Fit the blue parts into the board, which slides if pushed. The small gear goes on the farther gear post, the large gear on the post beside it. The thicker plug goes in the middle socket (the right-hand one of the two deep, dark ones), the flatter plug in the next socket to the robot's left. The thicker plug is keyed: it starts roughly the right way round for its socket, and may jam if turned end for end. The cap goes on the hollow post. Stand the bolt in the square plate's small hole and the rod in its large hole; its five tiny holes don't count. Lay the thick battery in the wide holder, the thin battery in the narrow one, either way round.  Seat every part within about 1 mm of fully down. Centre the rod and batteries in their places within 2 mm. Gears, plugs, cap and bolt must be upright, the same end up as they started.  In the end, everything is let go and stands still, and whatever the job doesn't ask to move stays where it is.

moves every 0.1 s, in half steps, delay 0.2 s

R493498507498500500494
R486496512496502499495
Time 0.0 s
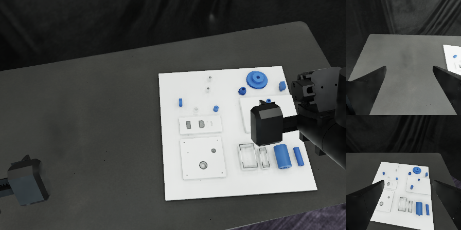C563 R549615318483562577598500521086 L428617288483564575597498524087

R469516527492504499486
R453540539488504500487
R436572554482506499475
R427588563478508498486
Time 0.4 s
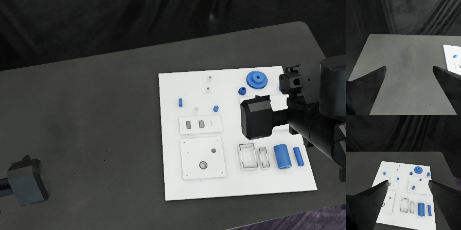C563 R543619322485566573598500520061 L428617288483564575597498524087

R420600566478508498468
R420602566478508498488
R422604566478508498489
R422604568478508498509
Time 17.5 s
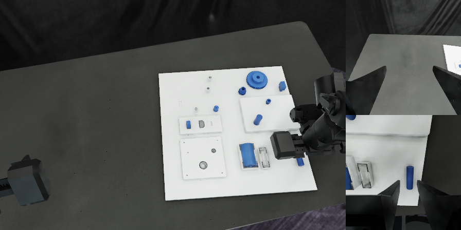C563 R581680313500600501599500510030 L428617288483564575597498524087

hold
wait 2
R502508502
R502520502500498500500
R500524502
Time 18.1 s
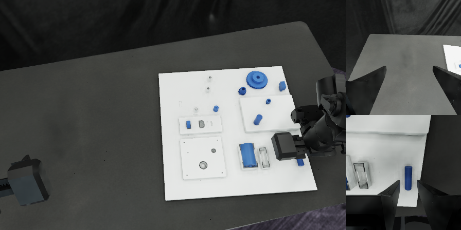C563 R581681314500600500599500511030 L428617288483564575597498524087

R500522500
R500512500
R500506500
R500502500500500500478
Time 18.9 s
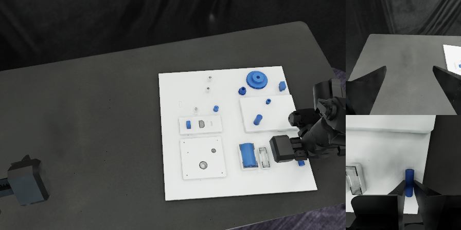C563 R581685314500600501599500511011 L428617288483564575597498524087

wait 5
R496484499
R492468499
R464466500498502500500
R438474498
R410486495496504499500
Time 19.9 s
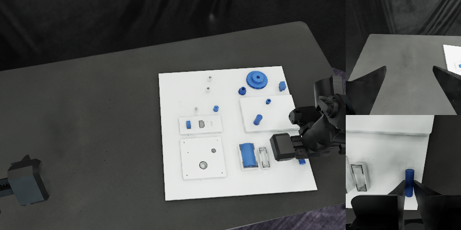C563 R578681313499600500599501511011 L428617288483564575597498524087

R398494493494506499500
R418504495494504501500
R448512497
R480510499
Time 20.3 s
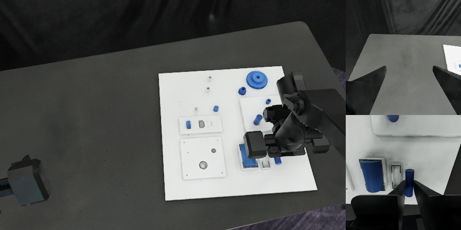C563 R560679312500600496600500508011 L428617288483564575597498524087

R494502501
hold
hold
hold
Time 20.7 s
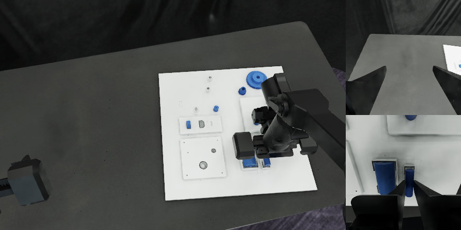C563 R557680312500600496600500508011 L428617288483564575597498524087

hold
R500504500
R498510500
R498512500
R500512500
R500508500
R502504502502502500500
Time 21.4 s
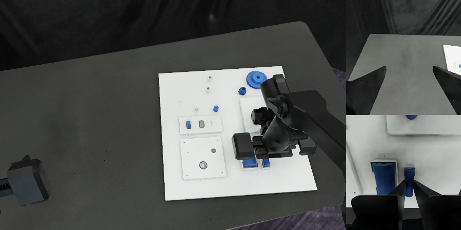C563 R557682312500600496600500508011 L428617288483564575597498524087

R500504502506502501500
R500506502510500500500
R500504500508500499500
hold
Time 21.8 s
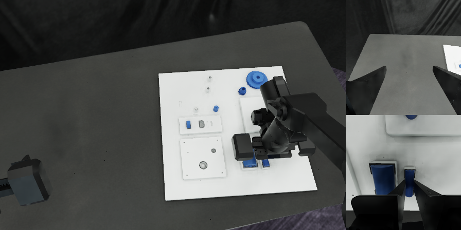C563 R557683313500600499600501508011 L428617288483564575597498524087

hold
hold
hold
R500500500500500500511
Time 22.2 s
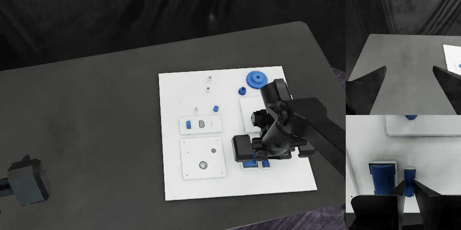C563 R557684313500600501600500508011 L428617288483564575597498524087

R500500500500500500511
R500500500500500500508
hold
hold
hold
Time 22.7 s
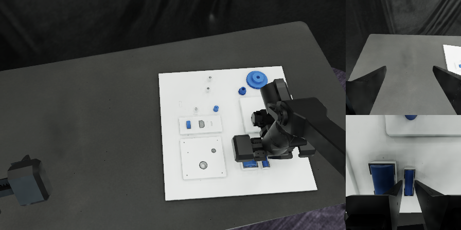C563 R557683313500600501600500508021 L428617288483564575597498524087

hold
R500486500
R500470500
R499444520508498501500
R498428538518498503500
R494442574534496504511
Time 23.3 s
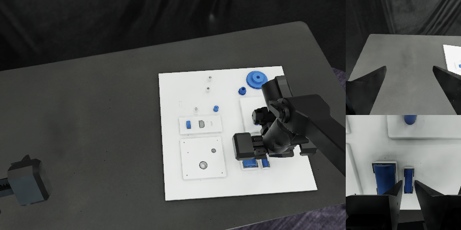C563 R557678314500600502600500508021 L428617288483564575597498524087

R490466598546496506511
R490484598546494506500
R492492588542496505500
R495500556526496502500
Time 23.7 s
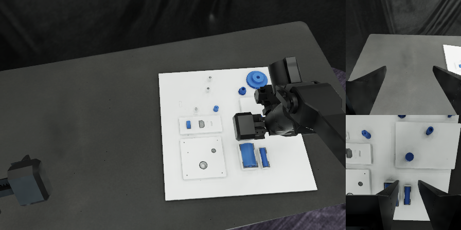C563 R556670331496596529599501511032 L428617288483564575597498524087

R497504530514498500500
R500504512
R501502504
hold
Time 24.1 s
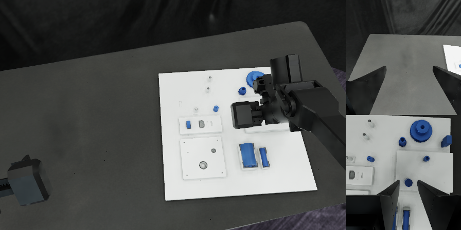C563 R555671339494591541599500513032 L428617288483564575597498524087

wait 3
R500512502
R500524502
R500536502
R500540502
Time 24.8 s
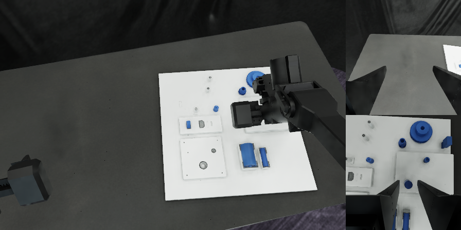C563 R555673339495591541599500513032 L428617288483564575597498524087

R500534500
R500524500
R500514500
R500508500
